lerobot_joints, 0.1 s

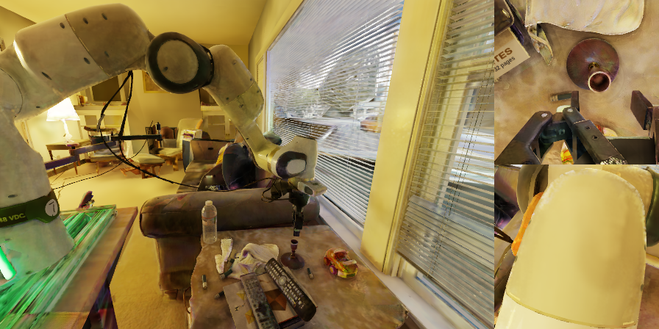R joints 5 63 5 -78 -7 140 38, 701 116 147, -1 1 -100, 41 91 1, 56. Camera 346 -469 579, 26 93 -27, 96 -26 2
{"j1.pos": 4.7, "j2.pos": 63.3, "j3.pos": 5.2, "j4.pos": -77.6, "j5.pos": -7.2, "j6.pos": 140.3, "j7.pos": 38.0, "grip.pos": 63}

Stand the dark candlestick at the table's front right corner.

{"j1.pos": 4.9, "j2.pos": 64.6, "j3.pos": 5.0, "j4.pos": -76.9, "j5.pos": -7.4, "j6.pos": 141.0, "j7.pos": 38.2, "grip.pos": 64}
